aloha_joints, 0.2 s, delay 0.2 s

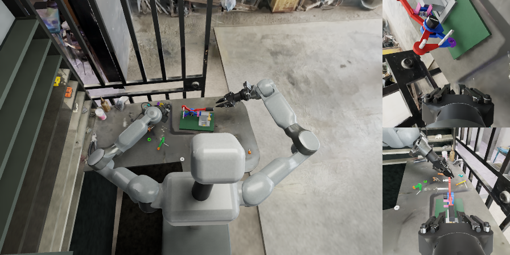R joints 33 33 -60 75 56 -20 -72, 570 -138 228, 8 79 -61, 99 -11 0, 28. L joints -2 -38 32 -103 32 9 58, 623 172 121, 65 -26 -72, -54 51 -67, 20. Camera -184 39 1283, 49 -1 -87, -2 -100 0
[-0.034, -0.657, 0.563, -1.803, 0.550, 0.162, 1.015, 0.22, 0.583, 0.581, -1.049, 1.304, 0.972, -0.347, -1.256, 0.32]

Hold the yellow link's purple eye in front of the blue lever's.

[-0.053, -0.702, 0.565, -1.726, 0.546, 0.206, 1.065, 0.22, 0.596, 0.578, -1.067, 1.305, 0.977, -0.342, -1.250, 0.33]
